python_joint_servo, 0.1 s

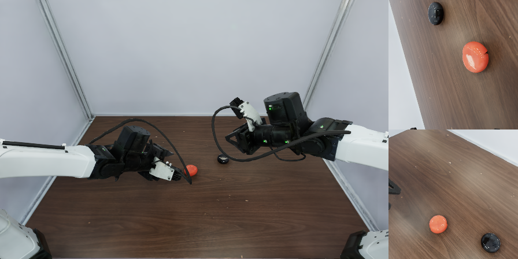R joints 44 74 60 -17 -1 0, 292 -113 253, 61 60 -52, 70 -71 0, 38. L joints -45 87 48 2 0 82, 300 97 127, 55 -55 -62, -53 34 -77, 59. Camera -169 2 654, 77 0 -63, 0 -100 0
right.servo_j([0.775, 1.299, 1.055, -0.303, -0.016, -0.001])
right.gripper.move(0.038)
left.servo_j([-0.791, 1.526, 0.830, 0.027, -0.004, 1.429])
left.gripper.move(0.059)

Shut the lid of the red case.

left.servo_j([-0.791, 1.524, 0.845, 0.028, 0.002, 1.435])
left.gripper.move(0.060)
